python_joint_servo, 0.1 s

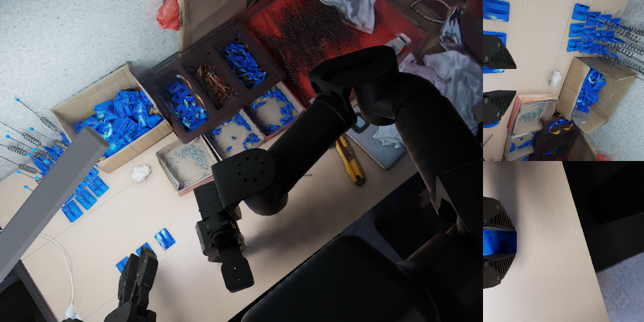R joints -61 -30 95 -123 14 25 82, 200 33 20, -25 8 -97, 33 94 -1, 30. L joints 62 49 26 -152 86 24 20, 299 172 120, 65 -47 -60, -12 -84 53, 29. Camera 173 17 943, 18 -15 -97, -63 -78 0
right.servo_j([-1.066, -0.521, 1.650, -2.147, 0.253, 0.438, 1.438])
right.gripper.move(0.030)
left.servo_j([1.083, 0.860, 0.453, -2.653, 1.508, 0.412, 0.345])
left.gripper.move(0.029)

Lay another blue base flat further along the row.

right.servo_j([-1.075, -0.539, 1.632, -2.176, 0.240, 0.440, 1.442])
right.gripper.move(0.025)
left.servo_j([1.131, 0.774, 0.449, -2.584, 1.535, 0.366, 0.041])
left.gripper.move(0.030)
